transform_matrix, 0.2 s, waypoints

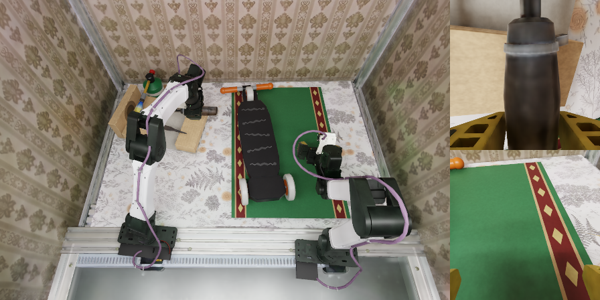R 377 -287 82, 90 -1 -43, -2 -100 -1, 93. L 498 200 94, 31 2 -95, 95 3 31, 37. Camera -149 -9 938, 48 7 -87, 10 -99 -3
right matrix: 0.431 -0.021 0.902 0.377 -0.017 -1.000 -0.015 -0.287 0.902 -0.009 -0.432 0.082; gripper: 0.093
left matrix: -0.034 0.951 0.308 0.498 0.999 0.028 0.022 0.200 0.012 0.308 -0.951 0.094; gripper: 0.037

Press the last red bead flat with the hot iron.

left matrix: -0.017 0.951 0.309 0.503 0.998 -0.001 0.057 0.204 0.055 0.309 -0.949 0.081; gripper: 0.000
